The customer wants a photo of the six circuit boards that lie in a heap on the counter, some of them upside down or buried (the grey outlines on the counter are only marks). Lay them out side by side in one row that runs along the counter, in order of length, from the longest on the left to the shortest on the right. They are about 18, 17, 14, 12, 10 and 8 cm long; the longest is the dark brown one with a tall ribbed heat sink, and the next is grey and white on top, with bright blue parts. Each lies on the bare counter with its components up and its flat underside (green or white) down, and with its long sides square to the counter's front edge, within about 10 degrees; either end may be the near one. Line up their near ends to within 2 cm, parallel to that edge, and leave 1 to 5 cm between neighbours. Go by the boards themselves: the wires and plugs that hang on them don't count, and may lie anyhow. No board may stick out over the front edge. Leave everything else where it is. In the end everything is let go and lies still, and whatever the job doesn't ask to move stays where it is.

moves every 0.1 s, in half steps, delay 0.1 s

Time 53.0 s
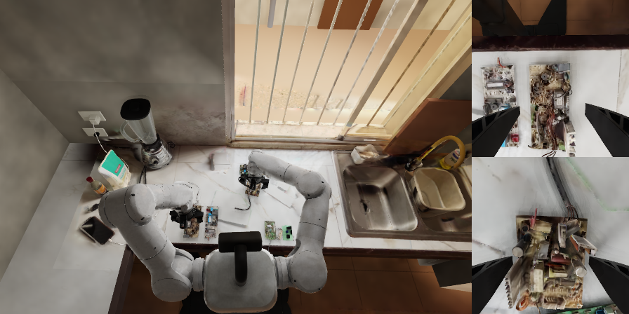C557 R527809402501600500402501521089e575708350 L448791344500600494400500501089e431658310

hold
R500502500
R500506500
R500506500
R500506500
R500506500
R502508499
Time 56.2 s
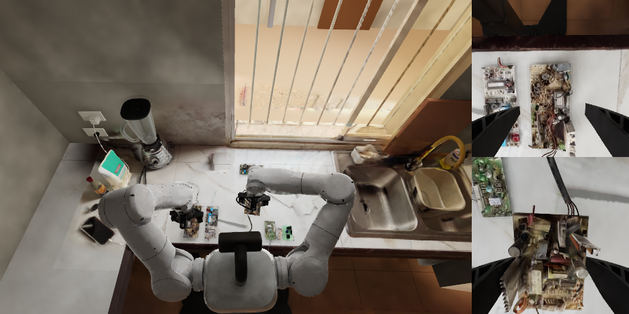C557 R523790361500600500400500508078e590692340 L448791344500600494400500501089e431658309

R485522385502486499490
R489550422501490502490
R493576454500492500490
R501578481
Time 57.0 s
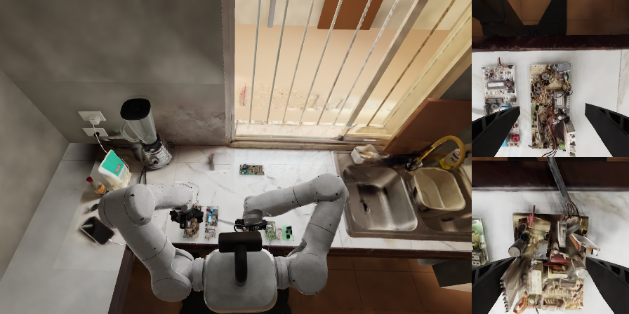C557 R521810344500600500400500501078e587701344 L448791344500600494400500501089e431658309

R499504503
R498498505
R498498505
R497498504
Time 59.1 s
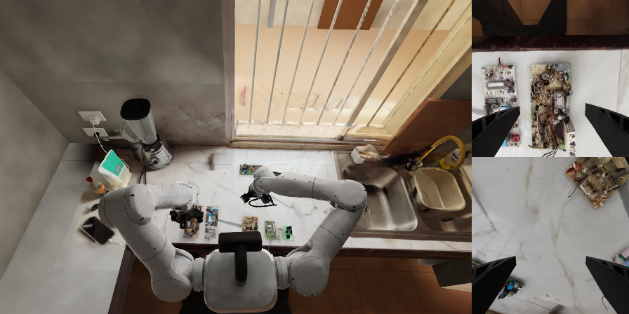C557 R521788386479596518430499429082e599698337 L448791344500600494400500501089e431658309

R507506608504450495500
R507512613501446490500e417474544
R511516620501440486500e382458551
R523520629503434476500e354474555
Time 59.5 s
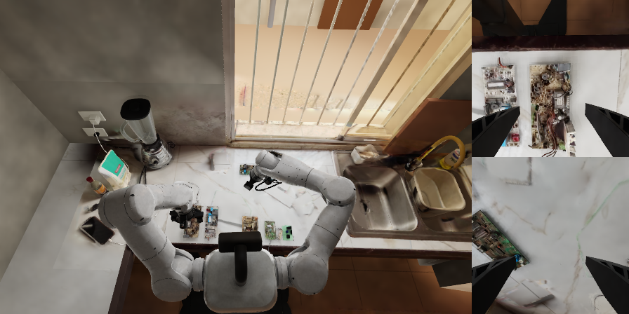C557 R519789402475596514453501412082e591702342 L448791344500600494400500501089e431658309

R530520634502432471500e339512556
R526526614502444474500e356548545
R520534590503460480500e378578531
R511542549501482490500
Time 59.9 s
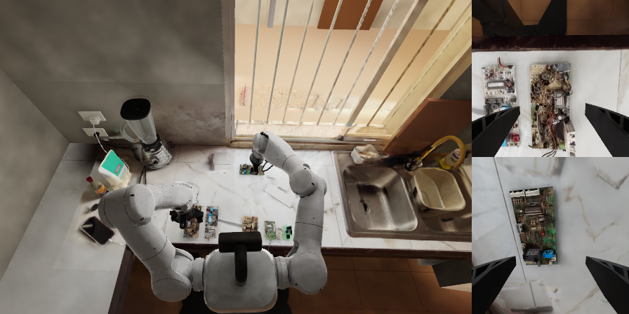C557 R522793424483598506493505400082e567704350 L448791344500600494400500501089e431657309

R508546518
R505530502
R504514500
R503502501
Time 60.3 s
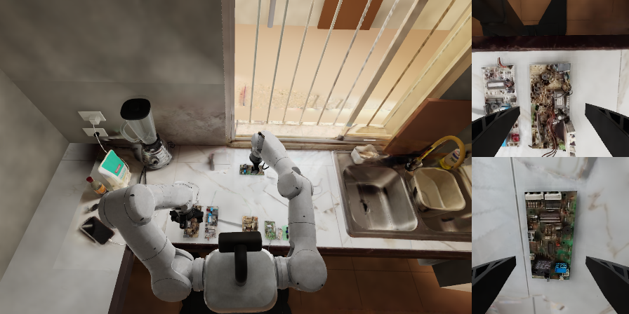C557 R523799428486599506498506400082e559713352 L448791344500600494400500501089e431657309

hold
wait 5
R514514501497500504500
R526528502492500507500
R523540501492500507500
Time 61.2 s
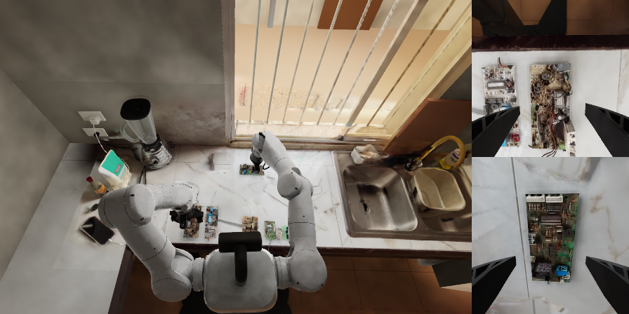C557 R526802428484599503498503400082e558716352 L448791344500600494400500501089e431657309

R509544504
R498538501
R497528499
R498514501
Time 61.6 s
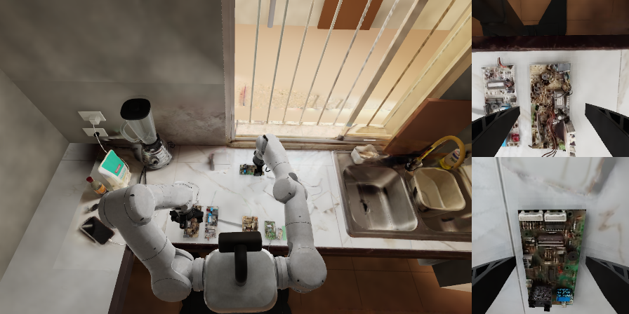C557 R527809428483598502498502400082e555724352 L448791344500600494400500501089e431657309

R500508500
R497504499500500500460
R497504499500500500460
R499502498500500500467
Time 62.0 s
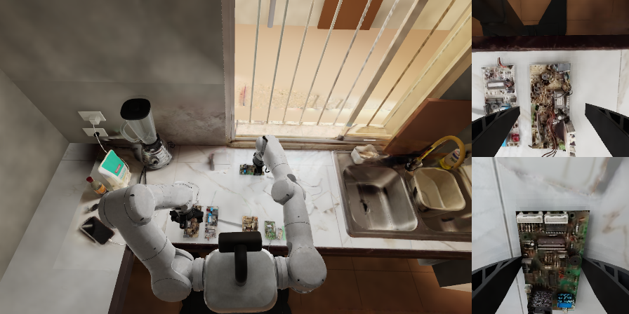C557 R527810428483598503498502400067e554726352 L448791344500600494400500501089e431657309

R499502498500500500470
R499502498500500500470
R500502500500500500470
hold
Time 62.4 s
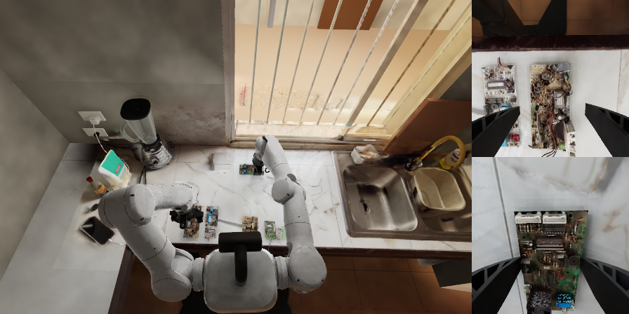C557 R527810429483598503498503400065e555725352 L448791344500600494400500501089e431657309

hold
hold
hold
R500488496
R499474494
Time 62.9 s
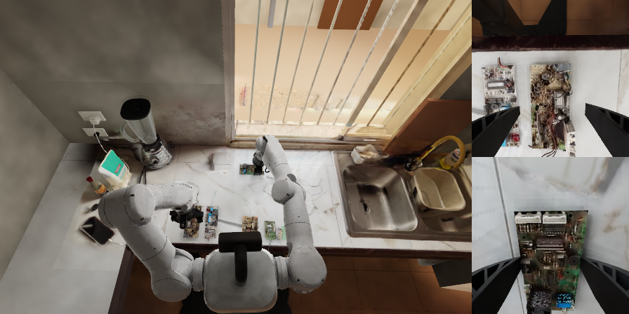C557 R527810428483598503498502400065e556723352 L448791344500600494400500501089e431657309

R502446495
R501426497
R495416482501494502490
R487416468501486502490
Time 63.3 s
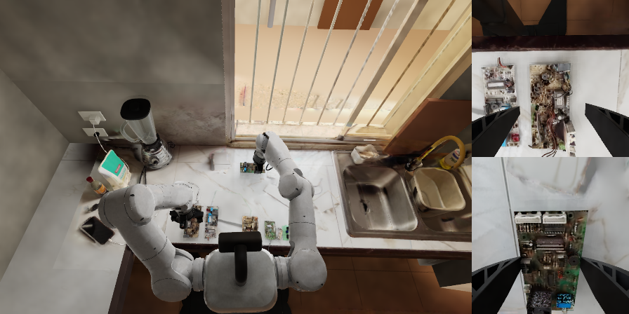C557 R527800426483599502499502400065e561713352 L448791344500600494400500501089e431657309

R472438438500466500490
R462462414500448500490
R457478396498440501490
R457478398501442502490
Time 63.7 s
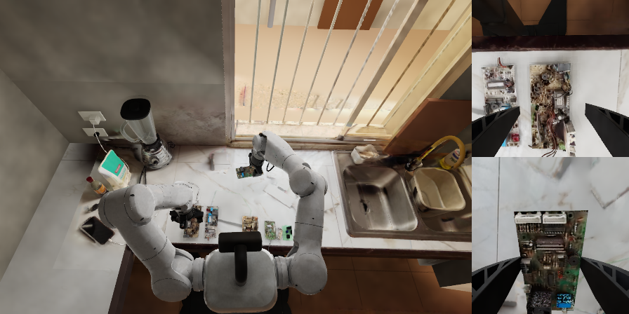C557 R520790409484599496532502405065e568697349 L448791344500600494400500501089e431657309

R455482397501442502490e501438477
R455484397500440500490e490444478
R461490396499440498490
R457492398500440500490
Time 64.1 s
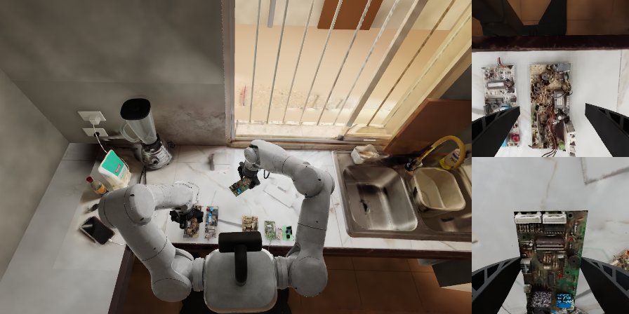C557 R513788391486598491564502423065e569688345 L448791344500600494400500501089e431657309

R453496398501440502490
R452498396500440500490
R454502395500438500490
R452504396501438502490
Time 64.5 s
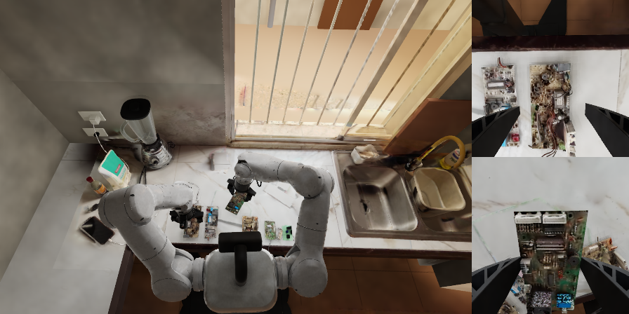C557 R505788370491598485590502457065e565682343 L448791344500600494400500501089e431657309

R456516403500444500490e452484492
R460526410500448500490e445490496
R474554441502466499490
R485576469500482500490
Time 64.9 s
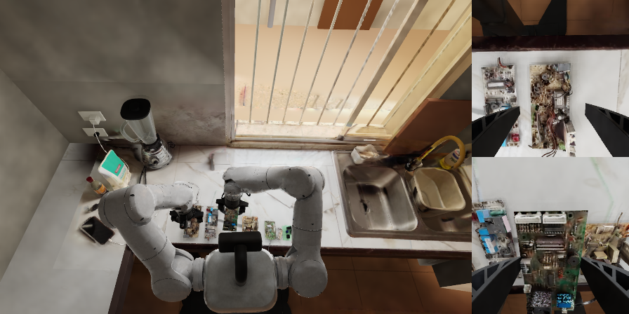C557 R496794351497599483600503496065e556682343 L448791344500600494400500501089e431657309

R498576488499494498490
R499564498
R497544504
R499532503
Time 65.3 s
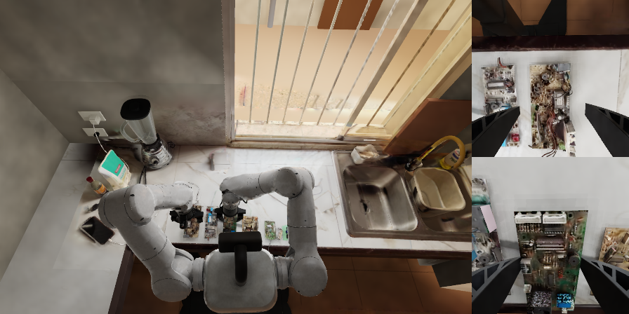C557 R496807349498598483600502499065e552688346 L448791344500600494400500501089e431657309

R498514505
R500504504
R498498505
R497498504
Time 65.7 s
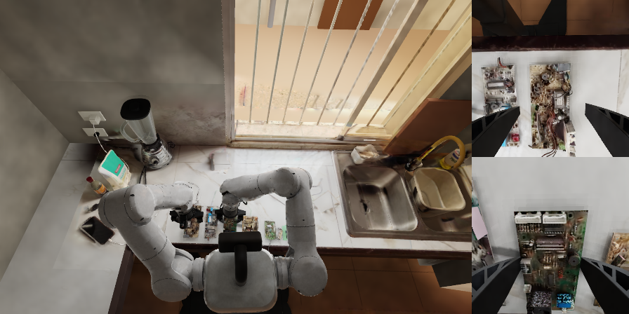C557 R496810349498598483600502499065e551690347 L448791344500600494400500501089e431657309

R497498504
R497498504
R497498504
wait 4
R500500500500500500514
R500498500500500500513
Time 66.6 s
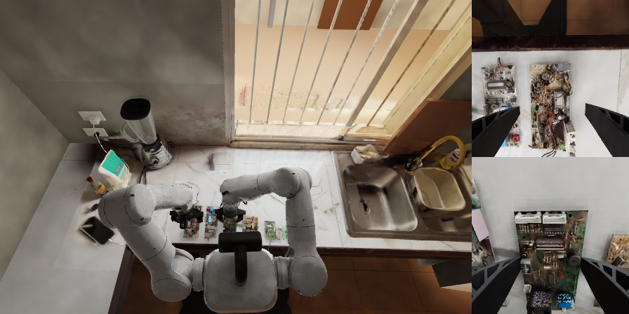C557 R495810349498599483600502499066e551690346 L448791344500600494400500501089e431657309

R501472502500500500511
R501444502
R498406505
R499384507
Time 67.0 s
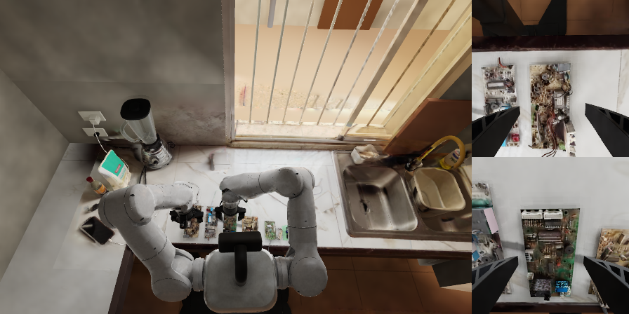C557 R496802350498599483600501498077e553685344 L448791344500600494400500501089e431657309

R496374518502500504513
R497378524501500502513
R498406522501500502507
R496432518
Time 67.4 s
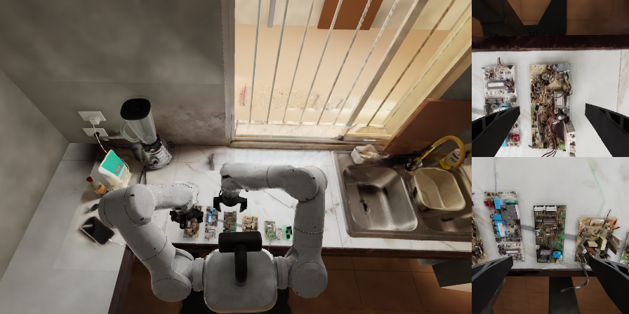C557 R496778353498598483600502499089e558674338 L448791344500600494400500501089e431657309

R499466507
R498488505
hold
hold
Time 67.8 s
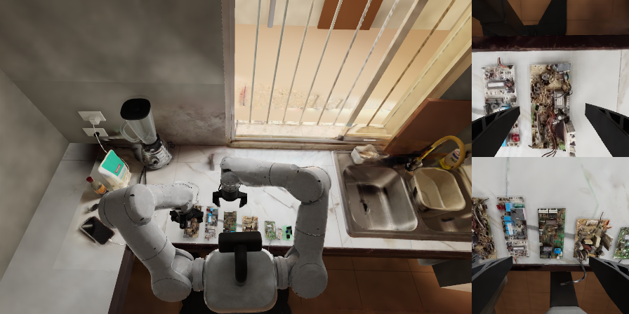C557 R495772355498599484600502499089e560672336 L448791344500600494400500501089e431657309

hold
hold
hold
hold
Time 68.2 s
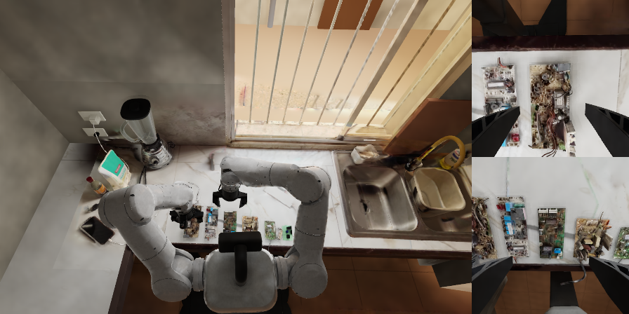C557 R495772354497599483600502499089e560672336 L448791344500600494400500501089e431657309

hold
hold
hold
hold
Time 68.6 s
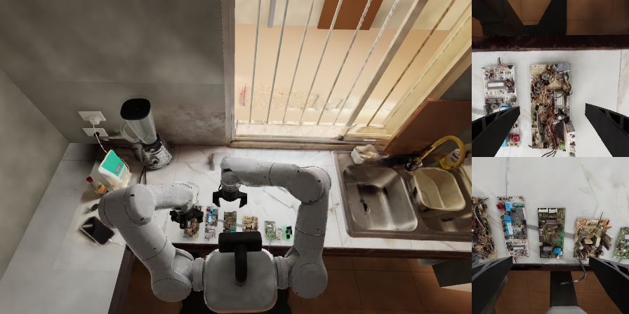C557 R495772354497599483600502499089e560672336 L448791344500600494400500501089e431657309

hold
hold
hold
hold
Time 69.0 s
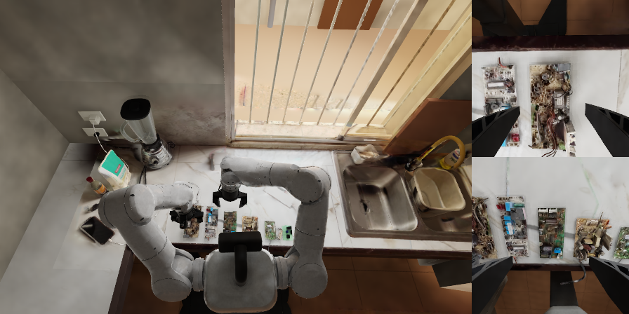C557 R495772354497599483600502499089e560672336 L448791344500600494400500501089e431657309

done
